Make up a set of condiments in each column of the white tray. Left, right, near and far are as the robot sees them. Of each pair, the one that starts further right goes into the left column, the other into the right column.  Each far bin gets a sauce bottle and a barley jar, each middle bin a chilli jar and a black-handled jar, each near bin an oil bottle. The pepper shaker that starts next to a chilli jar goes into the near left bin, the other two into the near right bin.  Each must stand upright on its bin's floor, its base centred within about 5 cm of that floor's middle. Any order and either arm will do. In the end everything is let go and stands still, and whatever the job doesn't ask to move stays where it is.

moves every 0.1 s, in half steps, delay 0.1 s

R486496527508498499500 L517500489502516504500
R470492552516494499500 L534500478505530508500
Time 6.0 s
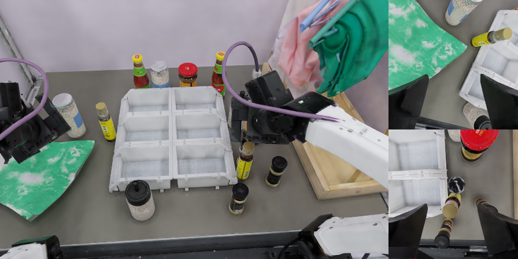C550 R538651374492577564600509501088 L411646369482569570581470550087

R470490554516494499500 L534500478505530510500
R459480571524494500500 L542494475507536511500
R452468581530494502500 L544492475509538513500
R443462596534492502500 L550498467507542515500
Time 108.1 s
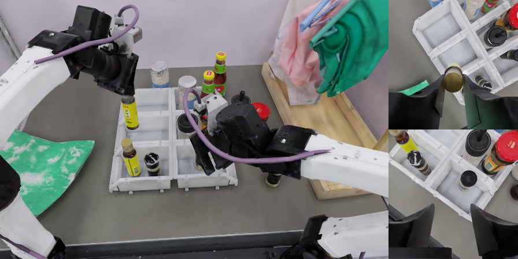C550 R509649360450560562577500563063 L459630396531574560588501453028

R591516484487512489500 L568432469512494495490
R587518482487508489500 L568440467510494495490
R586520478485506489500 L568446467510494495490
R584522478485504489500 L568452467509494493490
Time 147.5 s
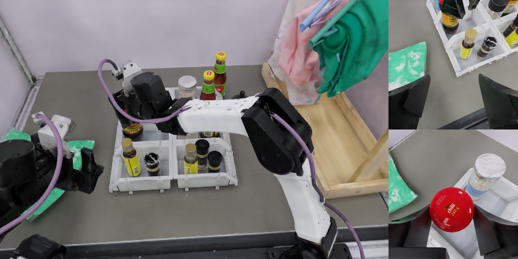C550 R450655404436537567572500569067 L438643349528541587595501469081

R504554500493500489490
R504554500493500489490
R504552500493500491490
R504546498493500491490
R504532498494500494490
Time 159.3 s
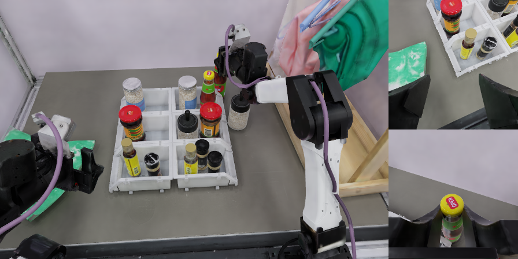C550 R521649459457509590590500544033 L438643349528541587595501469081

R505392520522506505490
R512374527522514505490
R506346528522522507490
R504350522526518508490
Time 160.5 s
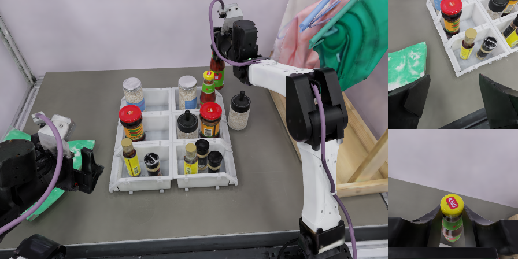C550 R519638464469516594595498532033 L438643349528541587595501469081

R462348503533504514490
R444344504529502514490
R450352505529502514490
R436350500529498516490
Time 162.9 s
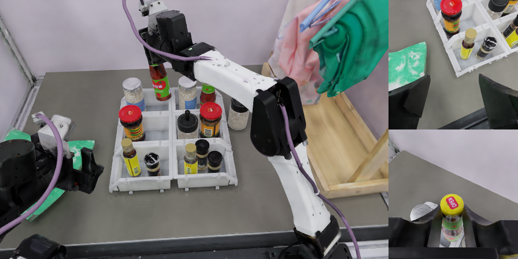C550 R468629441451529582585495553033 L438643349528541587595501469081

R517324491536504533490
R513344493532504530490
R503388480526500524490
R492440471517498517490
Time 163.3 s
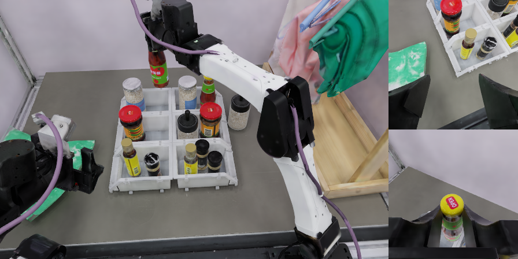C550 R470613440450516585586498551033 L438643349528541587595501469081

R482492469509494509490
R474526470502494502490
R470538476500492500490
R475532482500494502490
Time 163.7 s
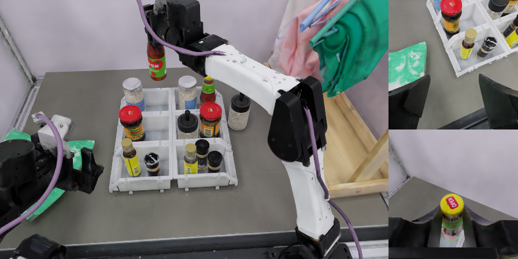C550 R470608435449510586586499551033 L438643349528541587595501469081

R481516485504494504490
R487498485506496506490
R487486483508496507490
R483482481509494509490
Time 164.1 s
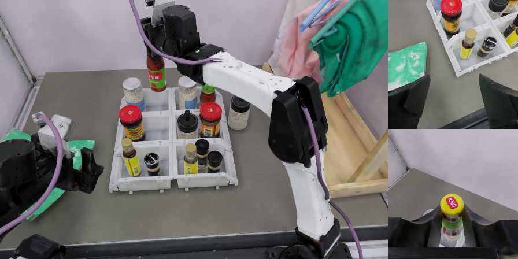C550 R469615433449514585586499552033 L438643349528541587595501469081

R483484485508494507490
R483490489508496507490
R484494495506496504490
R484498497506496504490
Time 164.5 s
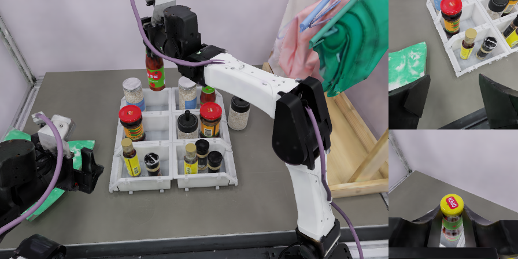C550 R469613432448511585585499552033 L438643349528541587595501469081

R486498497504496504490
R486498497504496504490
R486498497
R488500497
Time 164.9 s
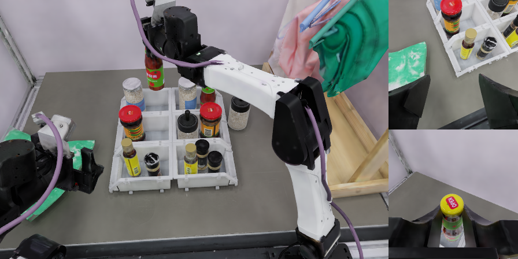C550 R469612432448510585585499552033 L438643349528541587595501469081

R490502497
R494506500
R498508502
R498510502
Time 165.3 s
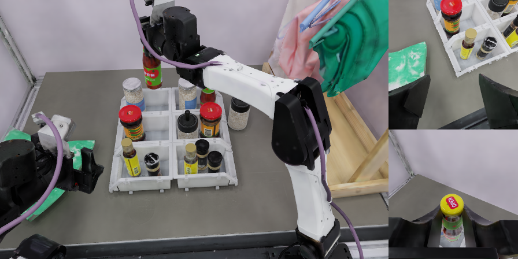C550 R468611431447508585585500553033 L438643349528541587595501469081

R498510502
R498510502
R496536500494500496490
R494562500490500493490
R494586500490500493490
R494596502492500493490
R494598504
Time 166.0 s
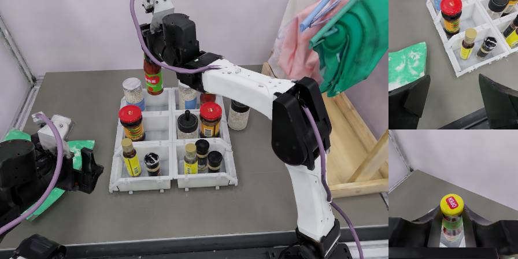C550 R468619431447512584585500553033 L438643349528541587595501469081

R492592505
R491588507
R489586509
R489574511
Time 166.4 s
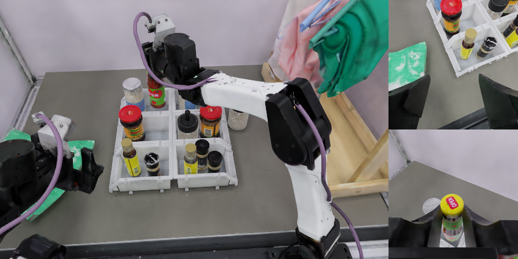C550 R468630429447513584585500553033 L438643349528541587595501469081

R489574513
R491572511
R493568510
R493568510
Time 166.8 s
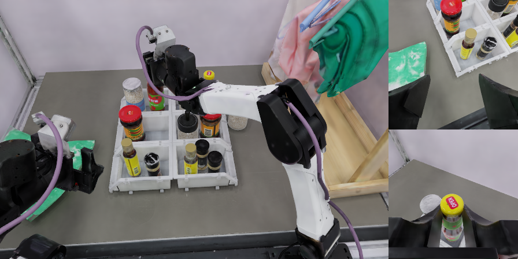C550 R468636430447511584584500554033 L438643349528541587595501469081

R493562510
R493560510498502498490
R495558508
R495558508
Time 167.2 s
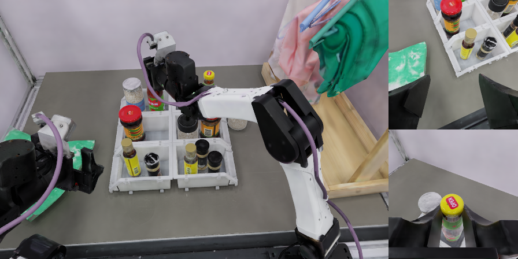C550 R467640430447510584584500554033 L438643349528541587595501469081

R495562508
R497562508496502496490
R498560506494502496490
R498554506494502496490
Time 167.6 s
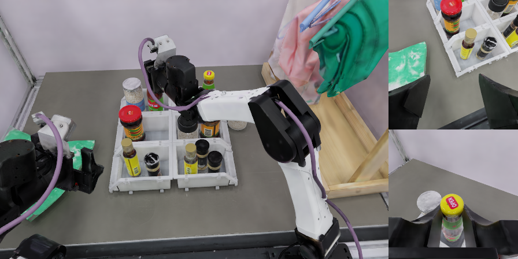C550 R467642430447509584584500553033 L438643349528541587595501469081

R498548506494502496490
R497544508496502496490
R497544508496502494490
R498546506494502494490
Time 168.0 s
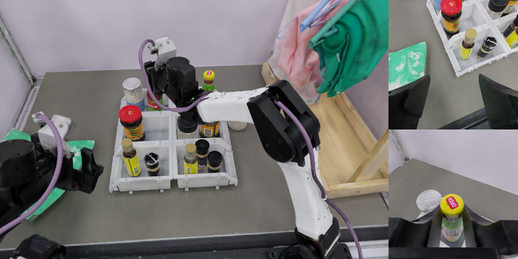C550 R467643430447509584585501553033 L438643349528541587595501469081

R500544506494500494490
R500532502494500494490
R502512502
hold
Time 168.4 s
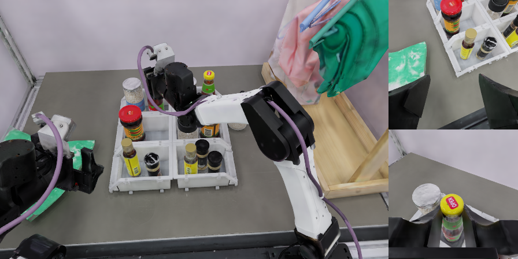C550 R466649431447512584584500553033 L438643349528541587595501469081

hold
R502498500500500498530
R502498500500500498530
R504498500500500498528
R504514498494500494500
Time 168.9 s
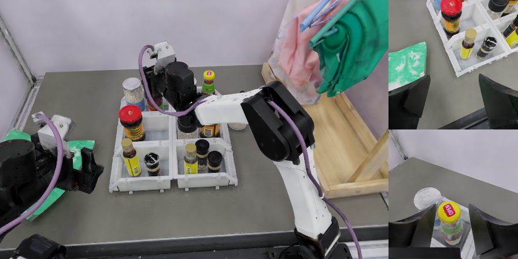C550 R466646431447508584585501553059 L438643349528541587595501469081

R506522496493500491500
R506522496493500491500
R506522496493500491500
R523510480489508491500
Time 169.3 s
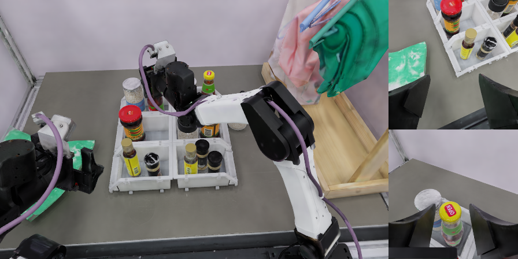C550 R466646431447508584585501553060 L438643349528541587595501469081

R543496461487516491500
R562490442483526491500
R571496429479532489500
R577518433471538488500
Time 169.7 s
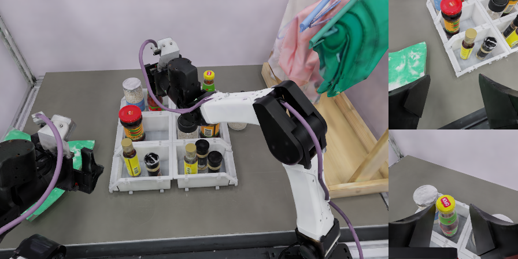C550 R472641427452512587588500548060 L438643349528541587595501469081

R586546442465542484500
R597564457461546481500
R607572463459548481500
R608566469459548483500
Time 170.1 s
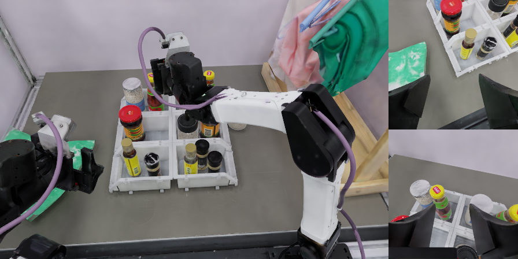C550 R482636420467522592594502533060 L438643349528541587595501469081

R608558471461548485500
R612550480461548489500
R611540484464548492500
R615530492466550494500
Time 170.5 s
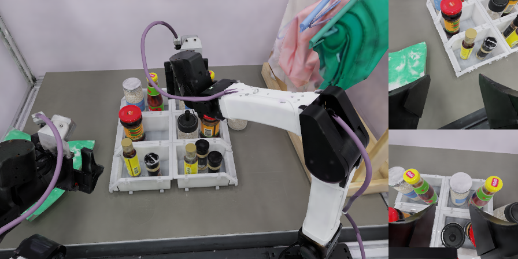C550 R495640415486538591599501515060 L438643349528541587595501469081

R617528492468550496500
R613528492468550496500
R613534492468550498500
R613538494466550498500
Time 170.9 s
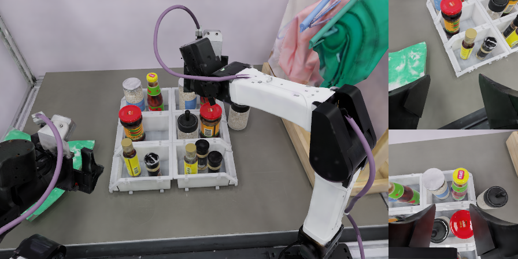C550 R509640416503550587600503494060 L438643349528541587595501469081

R610542498466550500500
R602550503468546498500
R588562506470540496500
R570576505468532492500
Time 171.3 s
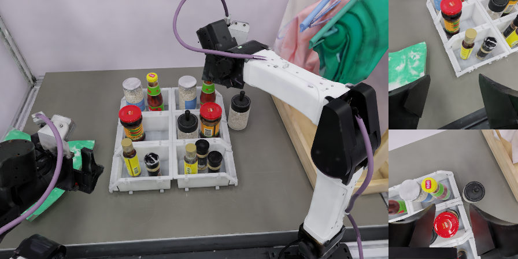C550 R524636418518558579596507473060 L438643349528541587595501469081

R544574499473522490500
R536568500476518492500
R532560500478516493500
R532556504480516495500
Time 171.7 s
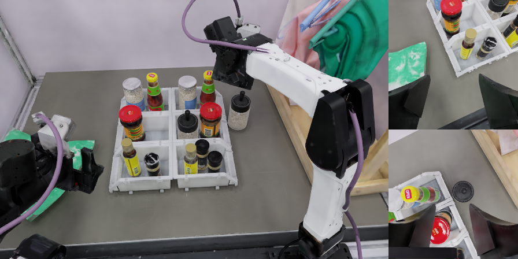C550 R531640418526564573593505463060 L438643349528541587595501469081

R532556506482516495500
R528558504480514495500
R524558502480512495500
R522556504482512495500
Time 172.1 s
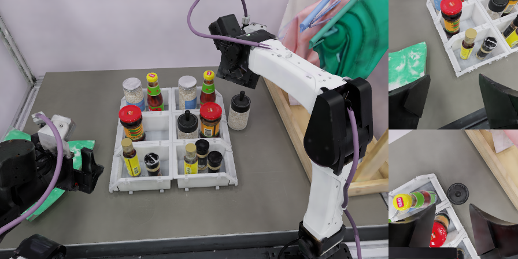C550 R535641420529566569590504458060 L438643349528541587595501469081

R522558504482512495500
R518556501482510495500
R512554501484508495500
R508552497486506493500
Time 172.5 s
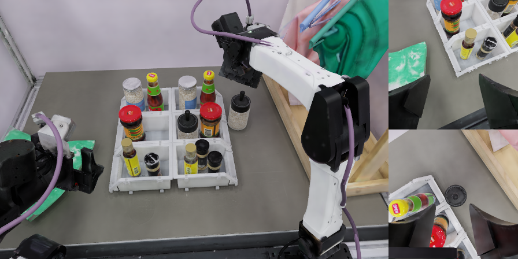C550 R537642421531567567589504454060 L438643349528541587595501469081

R508550497486506493500
R508550497486506493500
R506550496486504493500
R508544497488504493500
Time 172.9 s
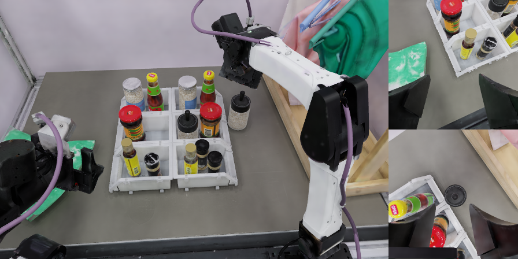C550 R537643421532569565588503454060 L438643349528541587595501469081

R508530497492504495500
R508512497
R506504496
R504504498
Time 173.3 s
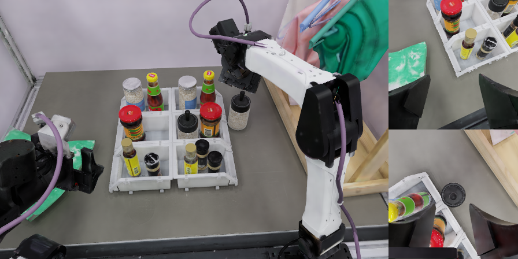C550 R538648420534571562588500452060 L438643349528541587595501469081

R504502498
hold
hold
hold
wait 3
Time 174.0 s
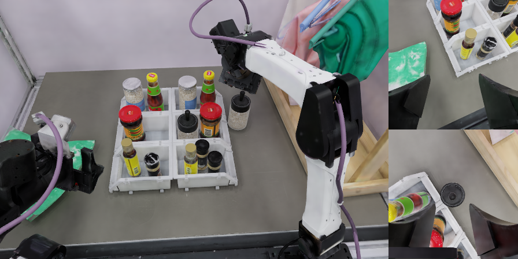C550 R538648420534571562588500452060 L438643349528541587595501469081

hold
hold
hold
R500498502500498500527
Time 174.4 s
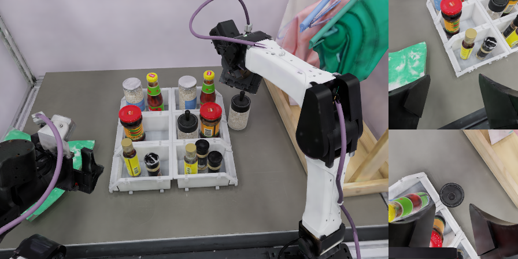C550 R538648420535571562588499452060 L438643349528541587595501469081

R498498502500498500527
R498498502500498500519
hold
hold
